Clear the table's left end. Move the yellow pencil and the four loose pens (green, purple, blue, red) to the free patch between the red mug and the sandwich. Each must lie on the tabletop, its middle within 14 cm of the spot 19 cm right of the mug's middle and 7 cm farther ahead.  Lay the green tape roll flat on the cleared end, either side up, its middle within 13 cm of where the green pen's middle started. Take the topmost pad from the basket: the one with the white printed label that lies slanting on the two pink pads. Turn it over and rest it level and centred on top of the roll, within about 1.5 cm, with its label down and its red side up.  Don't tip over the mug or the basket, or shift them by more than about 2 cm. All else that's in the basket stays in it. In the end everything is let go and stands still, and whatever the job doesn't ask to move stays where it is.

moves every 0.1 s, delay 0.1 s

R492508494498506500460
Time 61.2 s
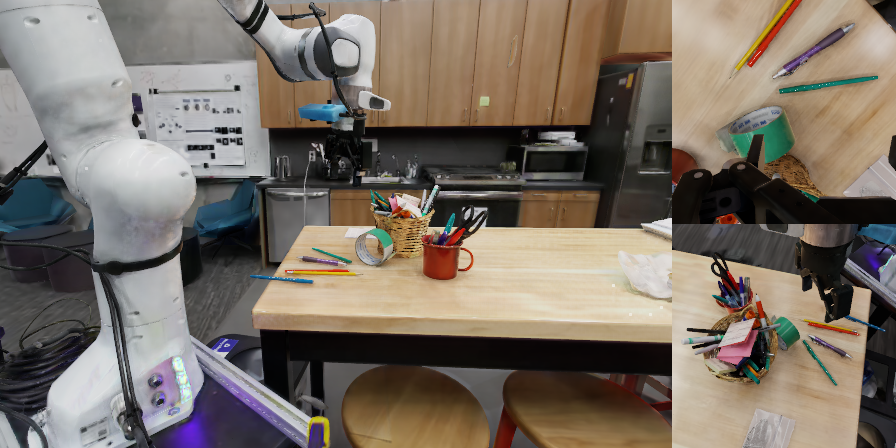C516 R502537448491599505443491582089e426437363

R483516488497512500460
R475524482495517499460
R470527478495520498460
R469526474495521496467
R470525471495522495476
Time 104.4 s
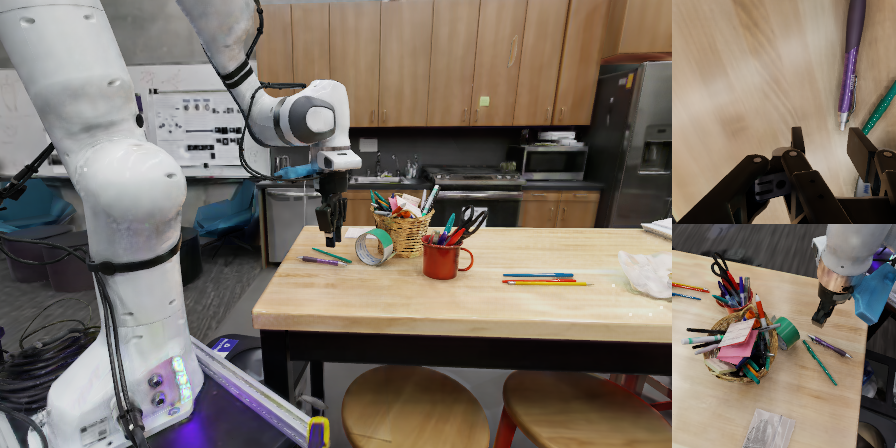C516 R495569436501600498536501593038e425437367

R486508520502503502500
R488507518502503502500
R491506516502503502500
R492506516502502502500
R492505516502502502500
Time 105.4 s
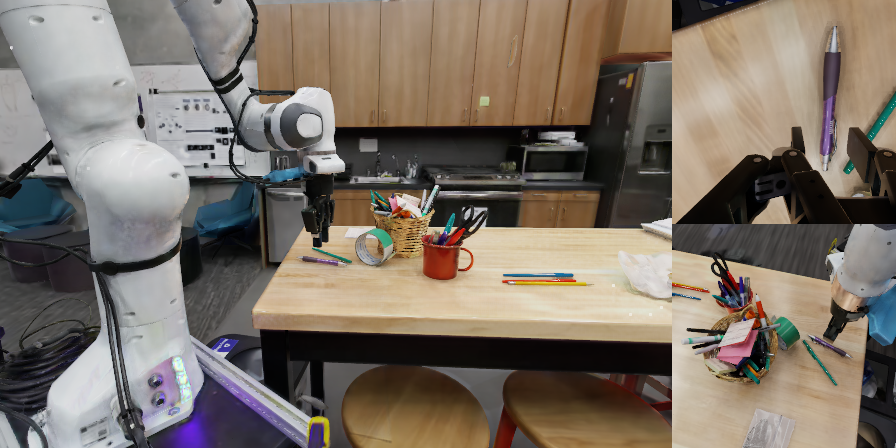C516 R488571443501600498538501592038e425438369

R498503512
R500502510
R500502509
R500502509
R500502509
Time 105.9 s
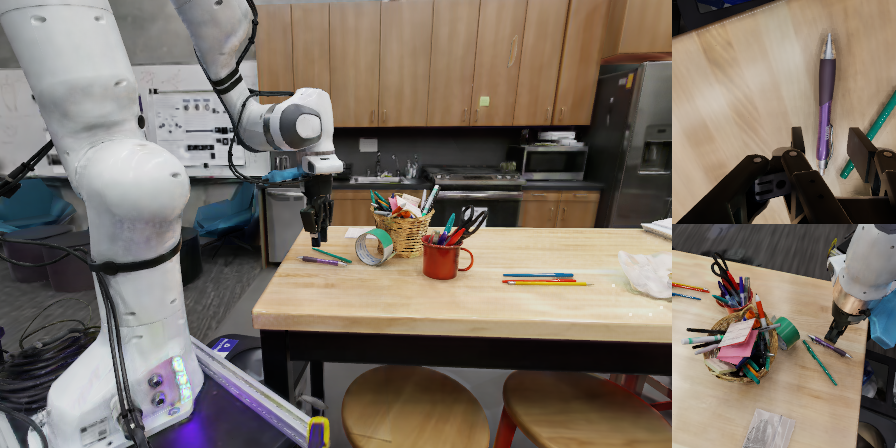C516 R487571444501600498539501592038e426438370

R500502507
R500502505
R500502503
R500501501
hold
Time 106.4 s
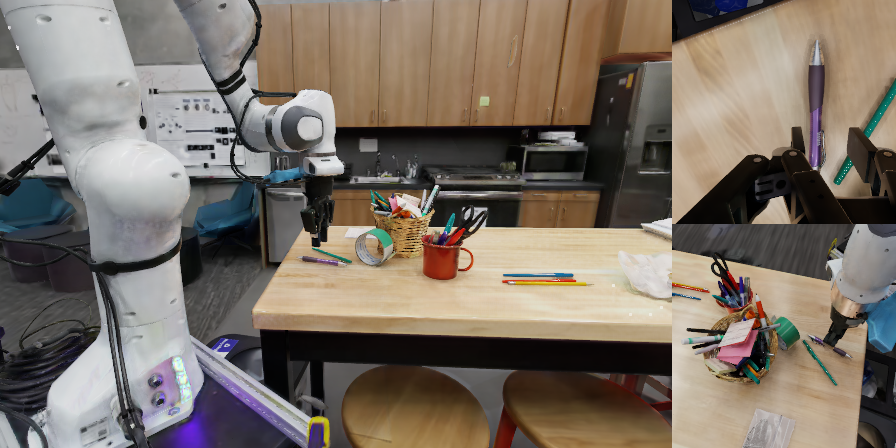C516 R487572446499600500540500591038e427438371

hold
R501499498
R501499498
R501499498
R501499498
R501499498
R501499498
R501508498
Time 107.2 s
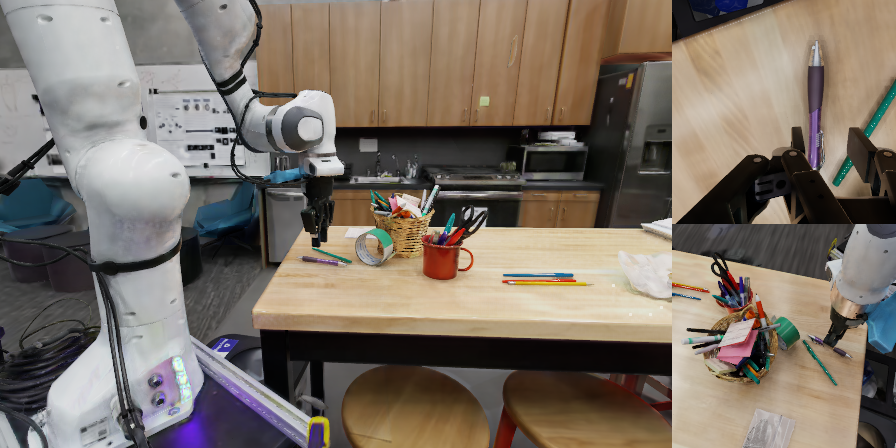C516 R487572447499600500540500592038e428438372

R501516498500499499500
R501522498
R500521497
R500520497
R501518497499498500500
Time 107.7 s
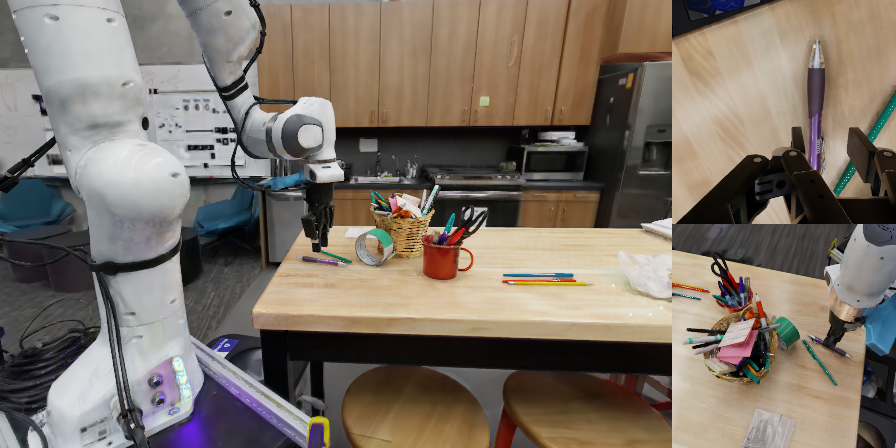C516 R487576447500600501540499592038e430438374

R501516497
R501516496
R501515496
R501515496
R501515496
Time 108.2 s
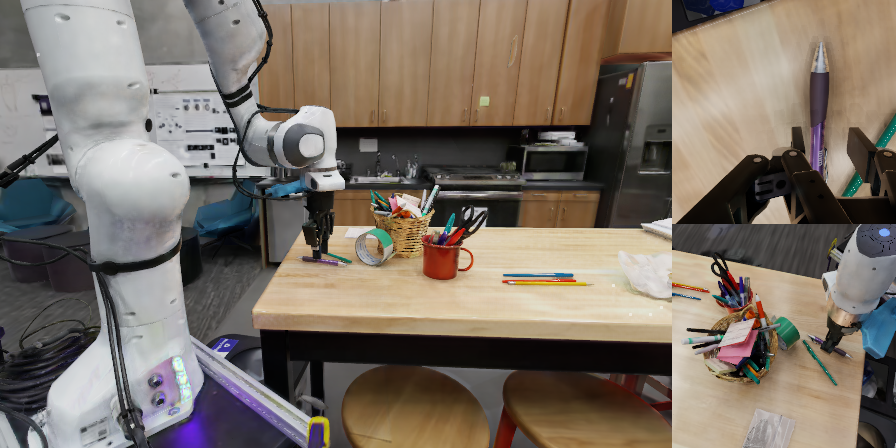C516 R487580447499600501539499592038e432439376

R501512496
R501509496
R501506496
R502504496
R501504496
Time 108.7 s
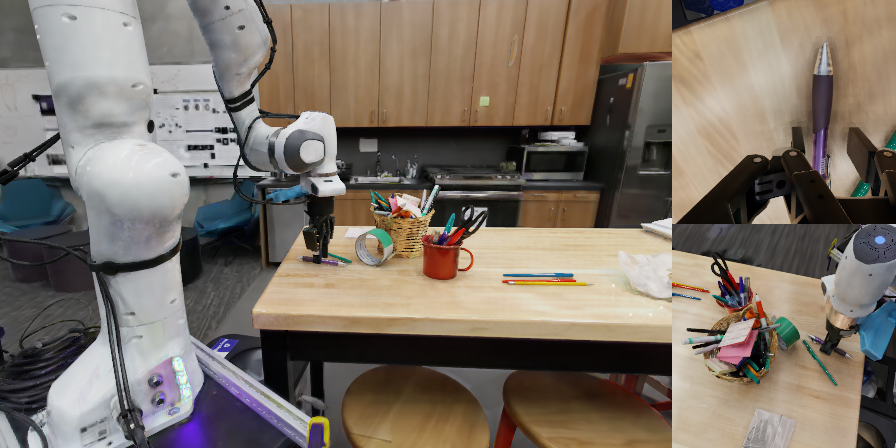C516 R487583447499600501538499592038e434439378

R500503497499500499462
R499502499499500499462
R499500500499500500466
R499499501500501500475
R500499501500501500484
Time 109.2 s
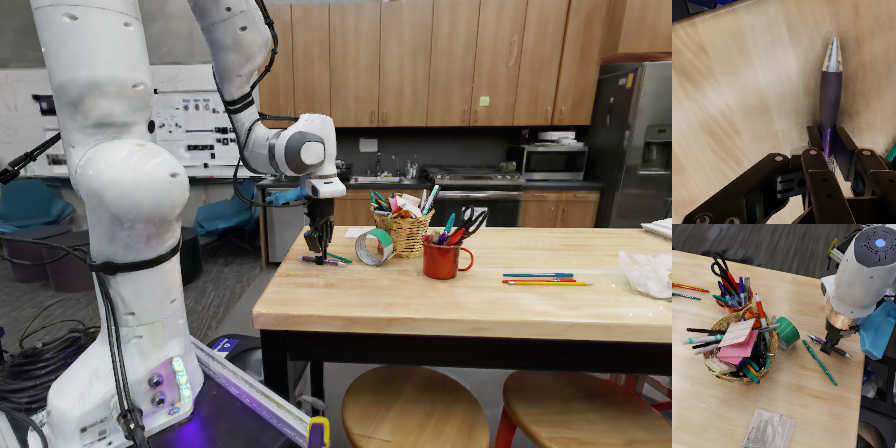C516 R487584446500600500536500593014e435440379

R500499501500501500489
R500499501500501500489
R500499500500501500489
hold
hold
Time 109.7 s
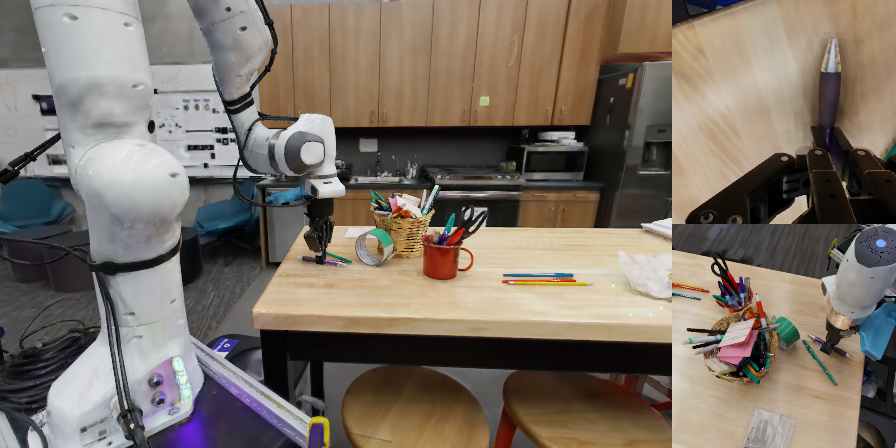C516 R487584446500600500538500593011e435439378

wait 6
R502486499
R503473498
R512467490500499500490
R518464481499498501490
R525469473499496501490
R530474468499495502490
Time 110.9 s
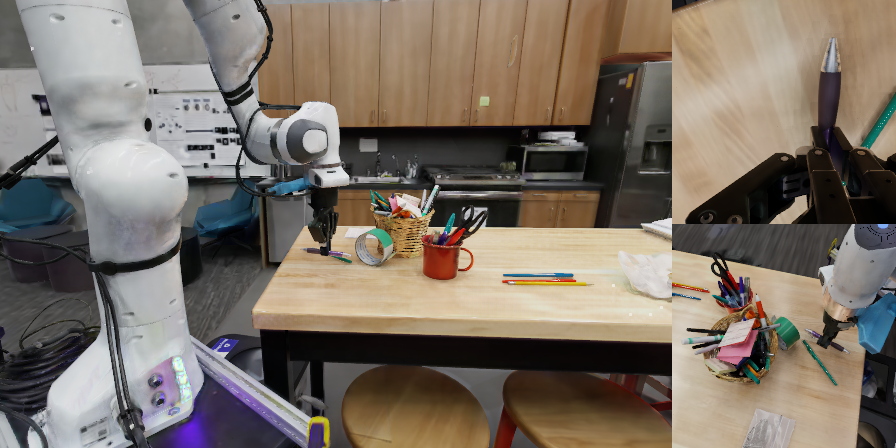C516 R491577444502600500538499592011e431439375

R531479466500495502490
R531482467499494502490
R531482468499494502490
R530482469499494502490
R531482469499494502490
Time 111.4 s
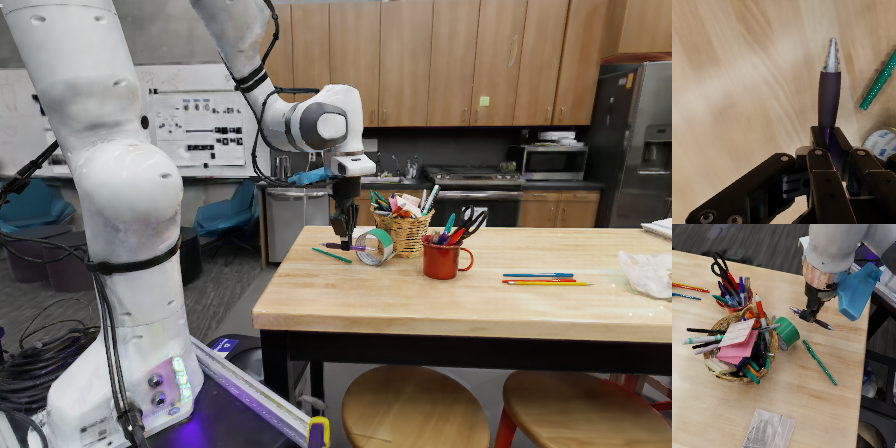C516 R504570433502600500536499593011e429438370

R531482468499494502490
R532482468499493503490
R532482469499493503490
R532482470499493503490
R533483471499493502490
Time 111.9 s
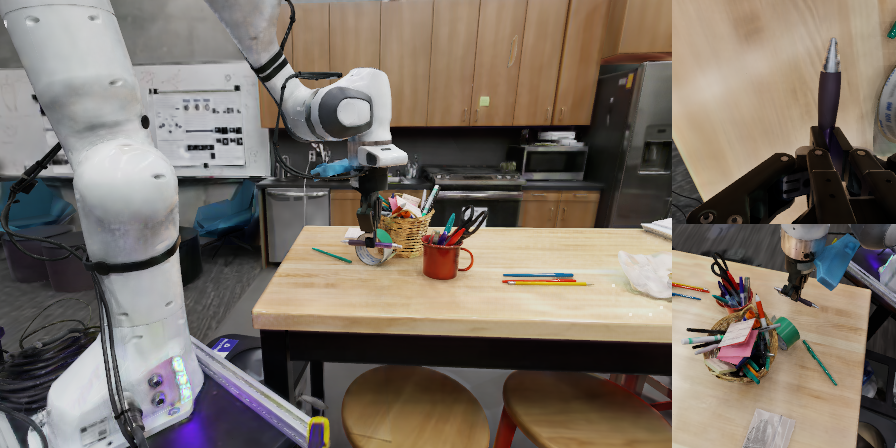C516 R517565421502600501533499594011e430438367

R533485471499493502490
R534487472499494503490
R535488472499494503490
R537490473499493503490
R539491474499493503490
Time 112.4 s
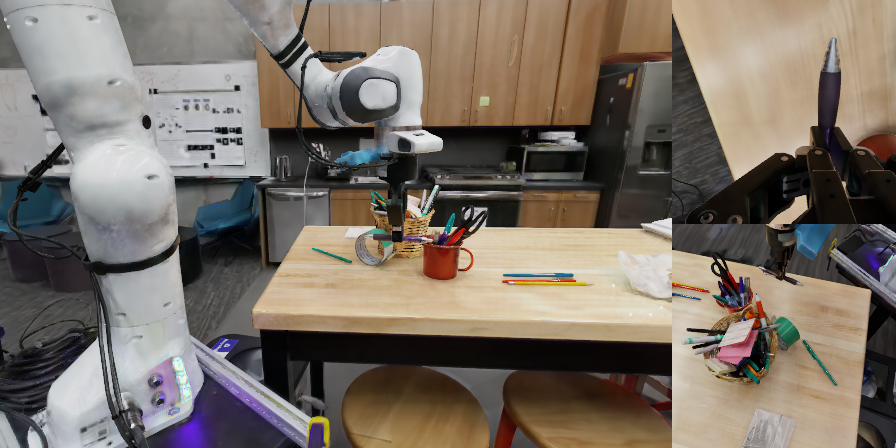C516 R530558411503600501529498596011e432438366

R539492475498493504490
R541493476498493504490
R542494478499493504490
R543495479499493503490
R544496481499494504490
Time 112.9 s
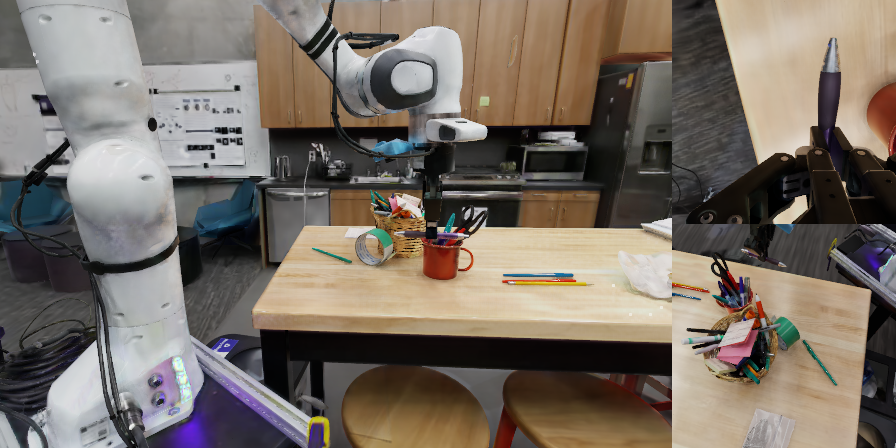C516 R544554400503600500525499597011e439439367

R545497484500494504490
R546498487500494504490
R548501493501494504490
R549504497501494504490
R550508502501493504490
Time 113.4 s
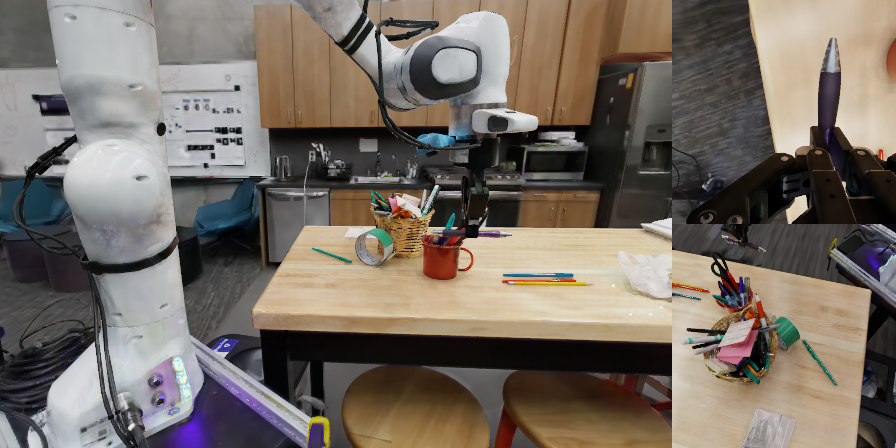C516 R560551393503600499522500598011e449441371

R551511505501493504490
R551515508501493504490
R551518510501494504490
R550521512501494504490
R550523514501494504490
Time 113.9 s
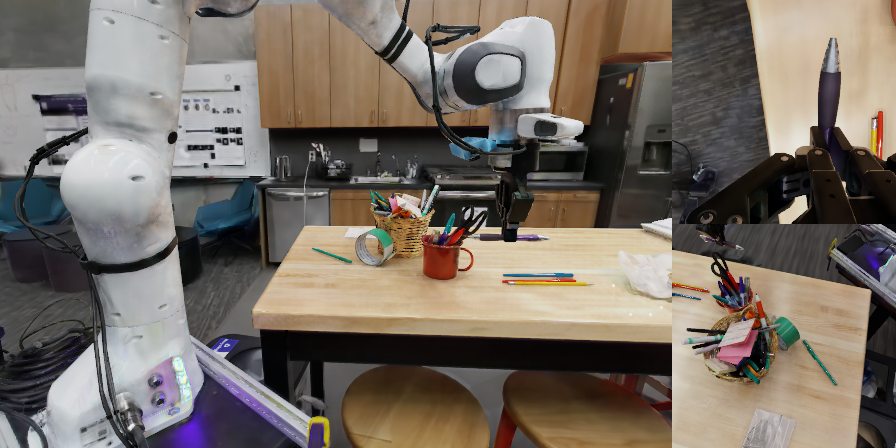C516 R577554393503600499518501598011e463448376

R549524516501493504490
R548525517501493503490
R547527519502493503490
R546528521502493503490
R544529522502493503490
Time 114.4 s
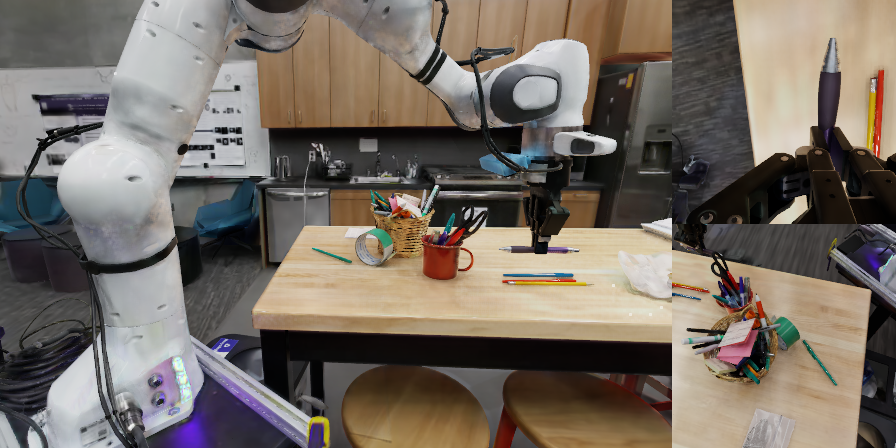C516 R593561396503600498514501599011e478459381

R543530522502493503490
R536533520502494503490
R528534518502494503490
R519527515502495503490
R512525513502495503490
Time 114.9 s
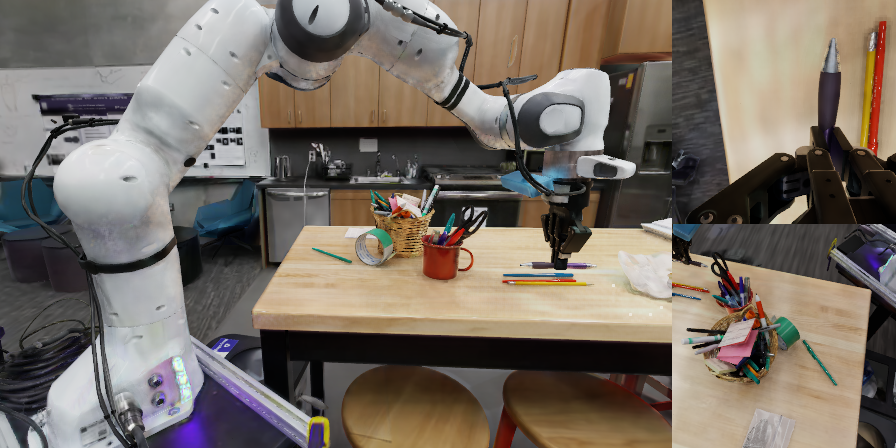C516 R605571400502600498512502599011e489473383

R507521511502496503490
R503518510503496503490
R501517510503496502490
R500516510503496502490
R501515510503496502490
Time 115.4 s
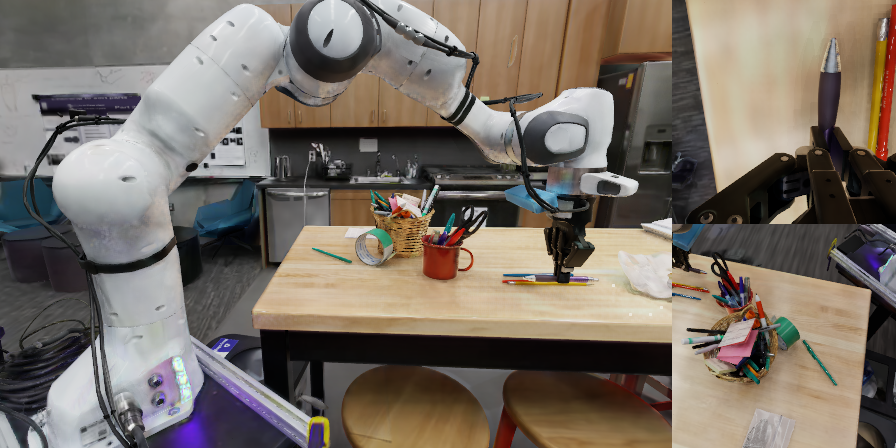C516 R608578400501600498511502599011e493478384

R502511510503496501490
R503512510503496501490
R503512510503495500490
R503514510503495500490
R503512510503496500514
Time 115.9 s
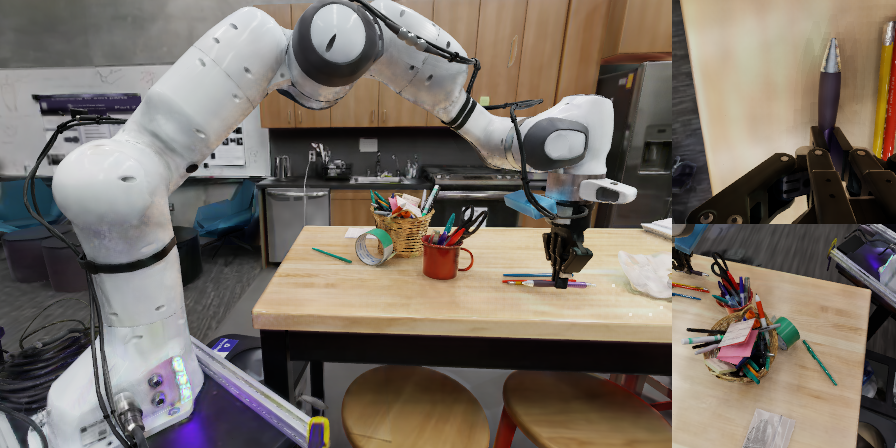C516 R607581400500600498511502599011e493480384

R503510510503496500500
R504508510503496500500
R504506510503496500495
R504506510503496500490
R504506510503496500493
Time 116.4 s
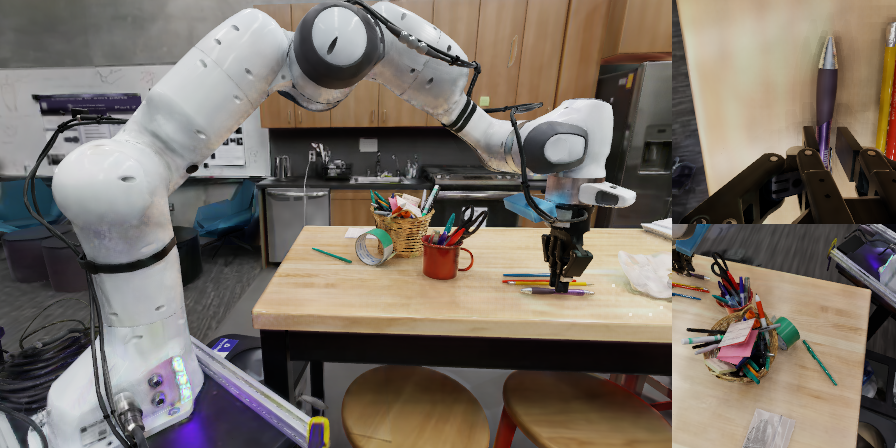C516 R607582401499600498511502599018e494480384

R503506508502497500500
R502505505
R500505503
R499505502
R499505501
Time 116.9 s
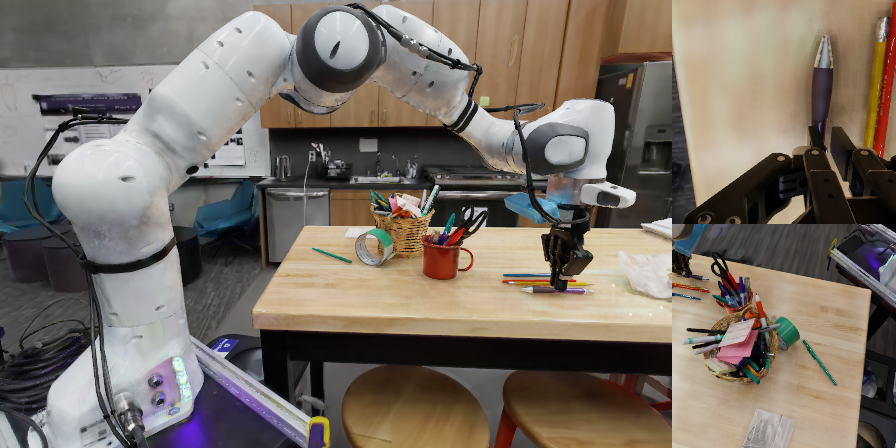C516 R608582403500600500508500600014e494481384

R498505501
R498505500
R498505500500500500510
R498505500500500500510
R498505500499500500507
hold
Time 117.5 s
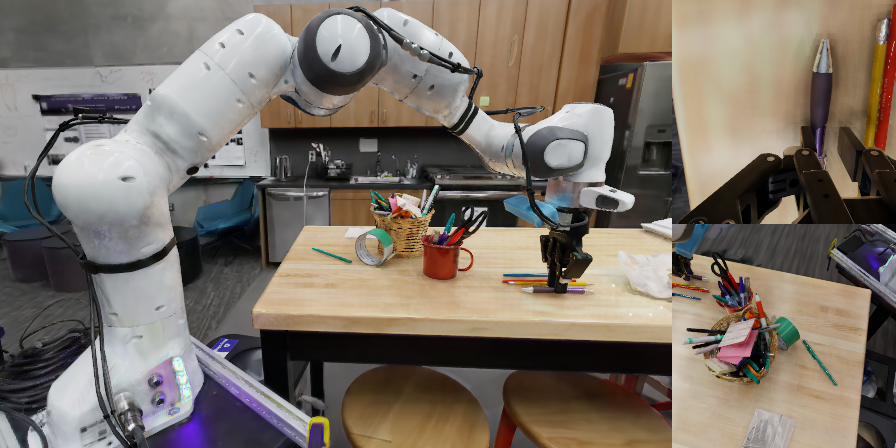C516 R608584403499600500508500600025e495482384

R500500500500500500500
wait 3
R499487499
R497474499
R488464495500502500509
R478455490500503500509
R465451484500505501507
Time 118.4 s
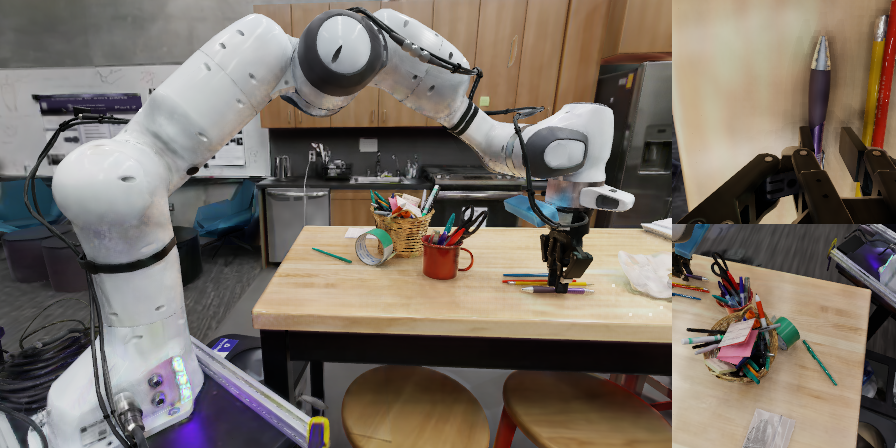C516 R609583403500600501507499600031e494481384

R454451479499507502500
R446453477499508502500
R442456477499509501500
R440458478498509501500
R439460479498509500500
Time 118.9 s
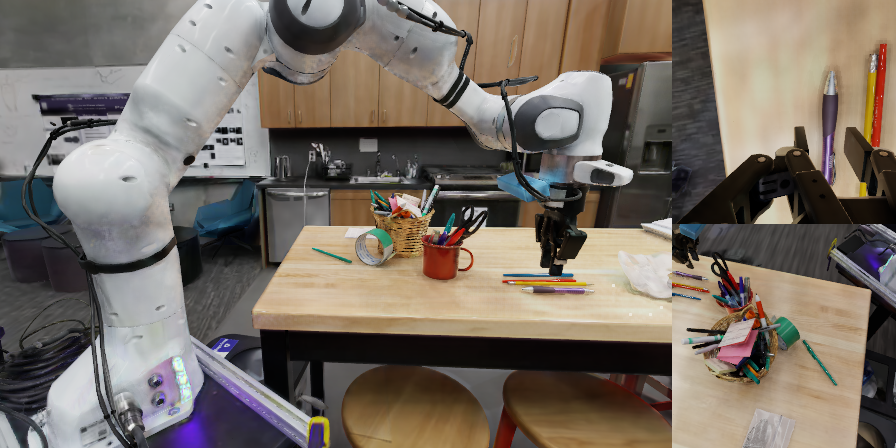C516 R599571399499600502512498599034e486469382

R439462479498509500500
R439463479498510499500
R438464480498510499500
R438466482498510499500
R437467484498510499500
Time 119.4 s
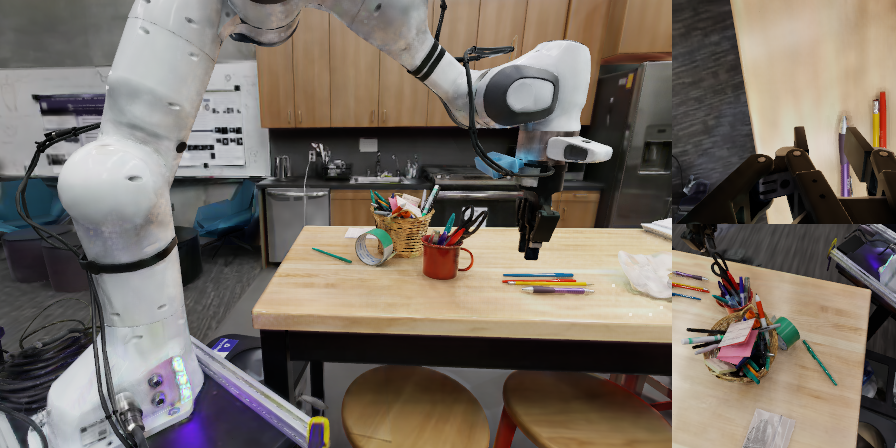C516 R584561394498600502520498598034e473455379

R436469486498510498500
R436471488498510498500
R435473490498510498500
R434475493498510498500
R435477496499510498500
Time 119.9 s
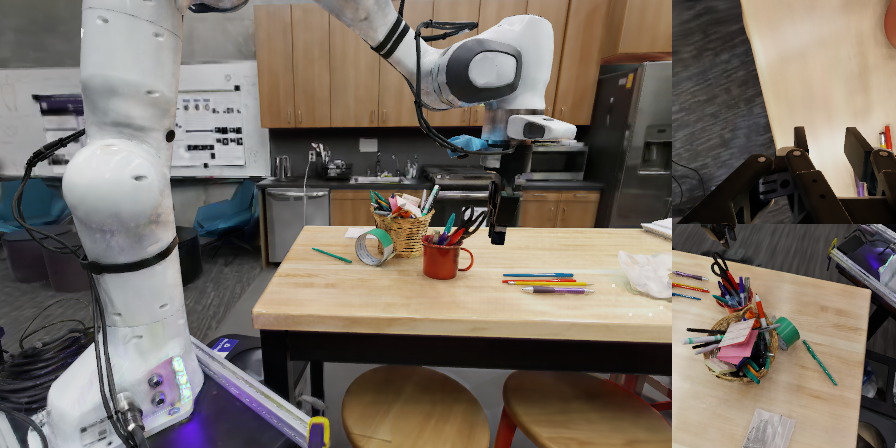C516 R567553392498600501529499596034e457445374

R435480499499510498500
R435483501499509498500
R436486505499509498500
R437489508499509498500
R439492511499510497500
